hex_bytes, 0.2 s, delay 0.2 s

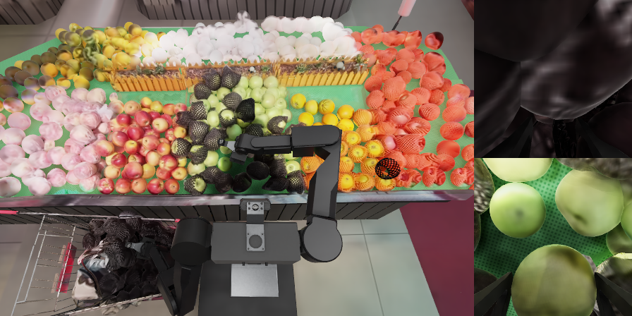R -7 1058 566, -15 96 24, 28 -19 94, 74. L -529 1429 204, -60 77 20, 21 -9 97, 39. Camera 1121, -1 89 46, 100 1 0

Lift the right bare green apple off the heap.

80080080080080080056A8047F97FC7FD7DD7FBA96
